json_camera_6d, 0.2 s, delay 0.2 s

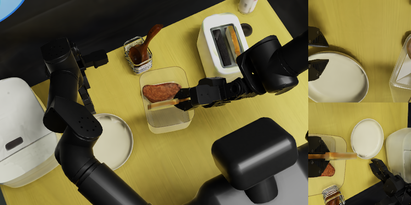R 75 -3 1199, -60 17 78, -18 -98 8, 8. L -215 22 1355, 15 66 74, 34 67 -66, 26. Camera 1360, 0 -31 -95
{"right": {"position": [0.075, -0.003, 1.199], "rotation": [-0.781, 0.093, -0.617, -0.179, -0.981, 0.079], "gripper": 0.008}, "left": {"position": [-0.215, 0.022, 1.355], "rotation": [0.928, -0.352, 0.121, 0.339, 0.667, -0.664], "gripper": 0.026}}

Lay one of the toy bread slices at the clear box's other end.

{"right": {"position": [0.075, 0.005, 1.226], "rotation": [-0.783, 0.089, -0.615, -0.176, -0.981, 0.083], "gripper": 0.000}, "left": {"position": [-0.215, 0.022, 1.355], "rotation": [0.928, -0.351, 0.121, 0.339, 0.667, -0.664], "gripper": 0.026}}
